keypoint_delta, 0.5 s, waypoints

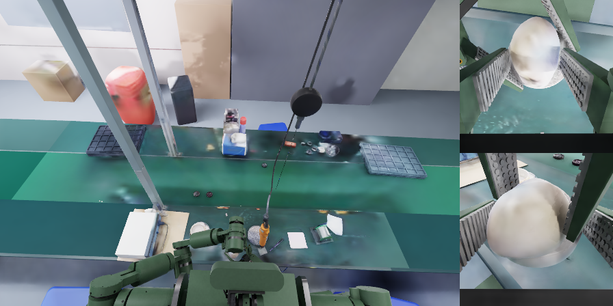R 23 1163 334, -62 42 66, 73 0 68, 73. L 35 1131 323, 0 100 0, -100 0 -9, 51. Camera 1249, 1 77 64, 100 -1 0

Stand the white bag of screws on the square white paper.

R531500478505501505498500497 L470471528511500502485500498
